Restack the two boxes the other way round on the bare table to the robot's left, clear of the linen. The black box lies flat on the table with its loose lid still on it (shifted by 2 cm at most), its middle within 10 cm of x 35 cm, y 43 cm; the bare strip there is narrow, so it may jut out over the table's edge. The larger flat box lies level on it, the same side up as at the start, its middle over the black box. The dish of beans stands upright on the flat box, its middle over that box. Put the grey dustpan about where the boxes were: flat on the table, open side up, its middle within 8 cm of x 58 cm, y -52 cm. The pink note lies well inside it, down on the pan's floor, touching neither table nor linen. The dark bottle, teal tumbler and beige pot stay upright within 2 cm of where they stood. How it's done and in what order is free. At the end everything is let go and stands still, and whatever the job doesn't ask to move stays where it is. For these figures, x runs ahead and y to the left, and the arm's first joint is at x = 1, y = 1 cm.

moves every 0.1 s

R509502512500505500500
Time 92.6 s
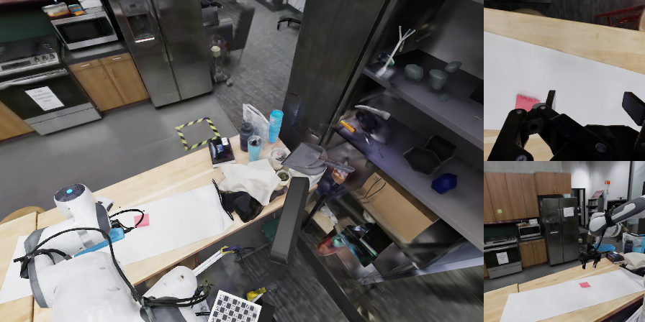C555 R367712299481597484419475447082e460613229

R518503524500510500500
R526505536501514500500
R524505532501512500500
R525506534502513499500
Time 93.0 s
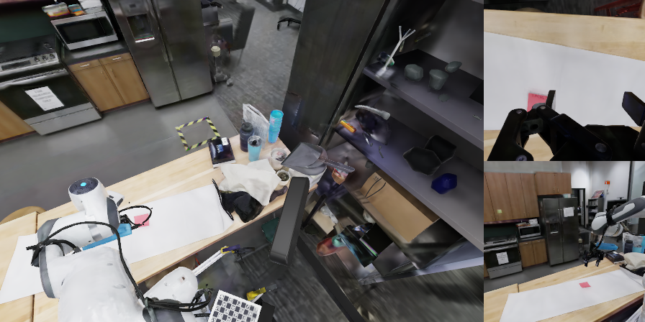C555 R372713307479597485414474456082e460613229

R526507536502514499500
R530507541502517499500
R525506533502513499500
R526506534502514499500
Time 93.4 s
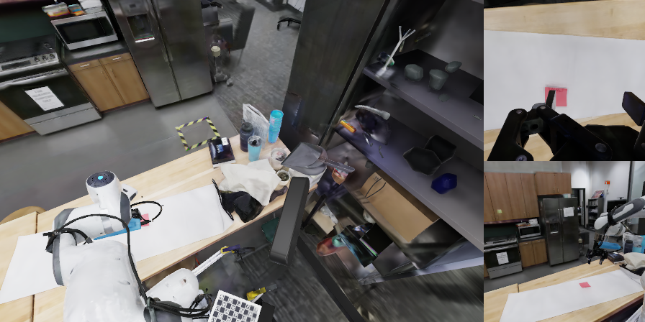C555 R379714316477597488409474468082e458612229

R526506537502514499500
R530506542502516499500
R524505534501513499500
R525505536501514498500
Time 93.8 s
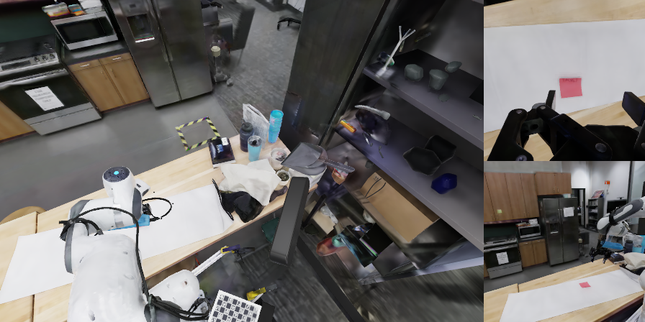C555 R386716325475596492406474480082e455611231

R526504539501515498500
R529504545501516498500
R524503537501513498500
R525503538501513498500
